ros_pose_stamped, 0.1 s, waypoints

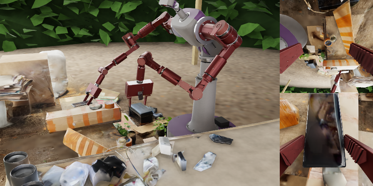R 703 -450 209, 59 12 -80, 21 -98 0, 73. L 480 196 413, 1 -25 -97, 100 1 1, 91. Camera 997 1680 1058, -32 -88 -34, -94 34 0
right_pose: {position: {x: 0.7029, y: -0.4501, z: 0.2089}, orientation: {x: -0.943, y: -0.102, z: -0.314, w: 0.032}}
right_gripper: {position: 0.0726}
left_pose: {position: {x: 0.4796, y: 0.1956, z: 0.4132}, orientation: {x: 0.697, y: 0.706, z: -0.086, w: 0.091}}
left_gripper: {position: 0.0910}

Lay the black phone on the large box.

right_pose: {position: {x: 0.7235, y: -0.4909, z: 0.1800}, orientation: {x: -0.947, y: -0.064, z: -0.316, w: 0.018}}
right_gripper: {position: 0.0610}
left_pose: {position: {x: 0.4796, y: 0.1955, z: 0.4133}, orientation: {x: 0.698, y: 0.705, z: -0.087, w: 0.090}}
left_gripper: {position: 0.0916}
